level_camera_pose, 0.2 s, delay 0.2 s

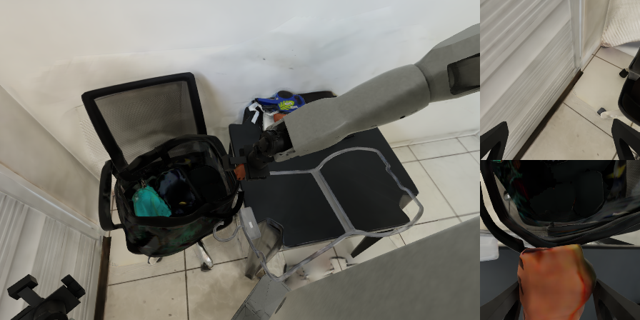R 29 672 394, -33 93 16, -20 -24 95, 58. L -493 726 41, -63 64 45, 67 14 73, 89. Base. Head -49 57. Camera 838, 1 84 54, 100 -1 0
R507668349467593516480476595058 L377682260437564545567514573089 B500500500 E500500

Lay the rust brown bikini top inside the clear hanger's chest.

R521670347471594518474474593017
